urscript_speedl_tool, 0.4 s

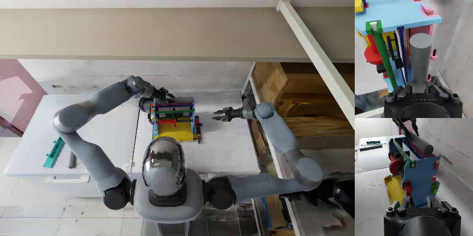R 222 944 656, -78 56 29, 34 -1 94, 39. L -28 883 737, 69 68 25, -5 -31 95, 29. Camera 1177, -1 83 56, 100 1 0

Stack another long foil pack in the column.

speedl(in_tool([-0.023, -0.003, -0.009, -0.03, 0.03, 0.03]), a=5) # right
rq_move(158) # right
speedl(in_tool([0.005, -0.003, 0.007, 0.00, 0.00, 0.00]), a=5) # left
rq_move(200) # left
